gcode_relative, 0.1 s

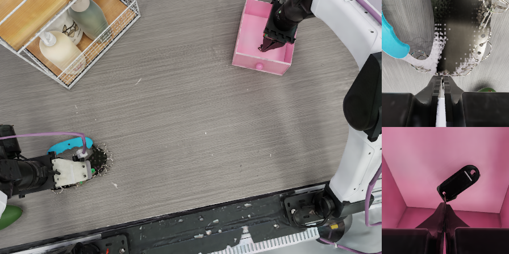R 445 -260 46, 15 8 -99, -49 -86 -15, 2. L 220 379 60, 4 0 -100, -100 0 -4, 2. Camera 149 21 745, 16 -4 -99, -21 -98 1

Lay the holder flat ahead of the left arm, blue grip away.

T1 G91 G1 X0.0 Y-0.2 Z-0.4 A0.0 B0.0 C0.0 S0.0
T2 G91 G1 X0.2 Y0.3 Z0.4 A0.0 B0.0 C0.0 S0.0
